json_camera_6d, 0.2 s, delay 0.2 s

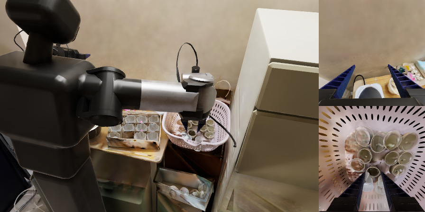R 161 117 1167, 2 74 67, 99 8 -12, 50. L -421 -285 1282, 41 -30 86, 91 24 -35, 103. Camera 840, 0 -78 -62
{"right": {"position": [0.161, 0.117, 1.167], "rotation": [0.140, -0.668, 0.731, 0.990, 0.081, -0.115], "gripper": 0.050}, "left": {"position": [-0.421, -0.285, 1.282], "rotation": [0.103, -0.921, -0.375, 0.906, 0.242, -0.346], "gripper": 0.103}}

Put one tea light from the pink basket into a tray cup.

{"right": {"position": [0.161, 0.129, 1.174], "rotation": [0.141, -0.663, 0.735, 0.990, 0.082, -0.116], "gripper": 0.051}, "left": {"position": [-0.421, -0.285, 1.282], "rotation": [0.103, -0.921, -0.375, 0.906, 0.242, -0.346], "gripper": 0.103}}
